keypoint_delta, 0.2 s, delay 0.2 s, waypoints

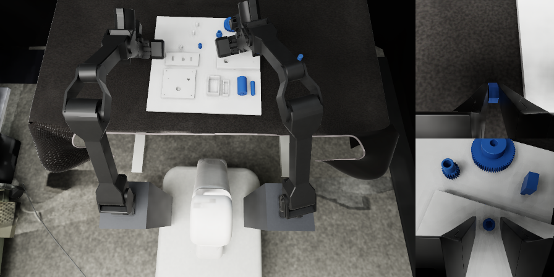R 106 801 588, -13 84 52, 97 0 24, 26. L -238 814 577, 1 83 55, 100 1 -3, 10. Camera 838, 0 96 29, 100 0 0

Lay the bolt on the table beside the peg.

R500503500523499508479498496 L500493499510500499490500500
